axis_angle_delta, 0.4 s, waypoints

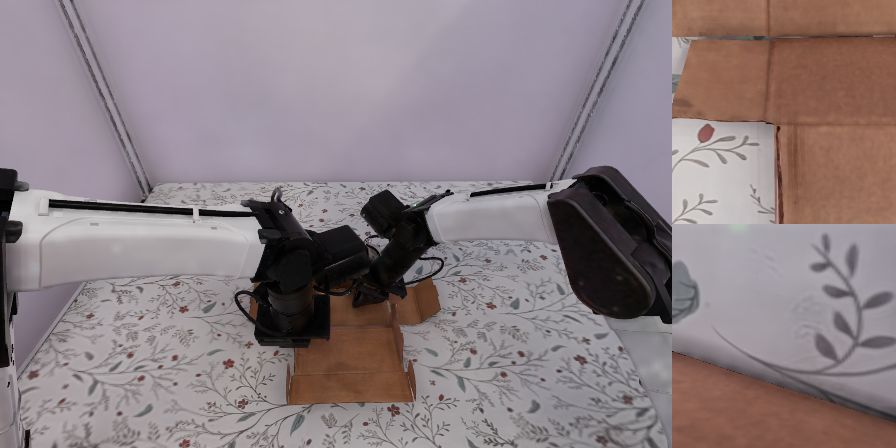R 344 -16 15, -5 51 -86, 4 -86 -51, 0. L 217 83 80, 16 4 -99, 3 -100 -4, 1. Camera -91 8 578, 77 2 -64, 2 -100 -2

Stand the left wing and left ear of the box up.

right position: -0.4 -0.2 -0.5; rotation: -0.99 -0.07 0.14 1.3
left position: 2.4 -0.2 1.0; rotation: -0.27 -0.94 0.19 3.4; gripper: 0.0
